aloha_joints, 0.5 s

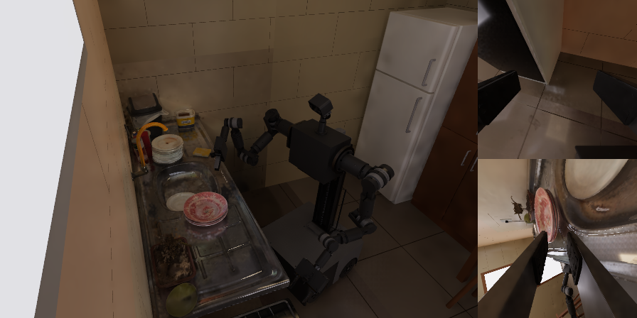R joints 154 -94 89 99 33 -108 -101, 602 -271 131, 64 57 -51, -38 -34 -86, 21. L joints -78 -90 106 -101 20 45 -23, 563 396 -287, 73 0 -68, 0 -100 0, 86. Torso joints 502. Base. Head -12 30. Camera 1353 966 1175, -49 -67 -56, -81 59 0
[-1.360, -1.570, 1.855, -1.767, 0.348, 0.785, -0.398, 1.00, 2.696, -1.645, 1.549, 1.732, 0.571, -1.877, -1.758, 0.25, 0.502, 0.000, 0.000, 0.000, -0.208, 0.524]

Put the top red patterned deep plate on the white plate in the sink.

[-1.360, -1.570, 1.855, -1.767, 0.348, 0.785, -0.398, 1.00, 2.696, -1.645, 1.549, 1.732, 0.571, -1.877, -1.758, 0.23, 0.502, 0.020, 0.009, 0.021, -0.208, 0.523]
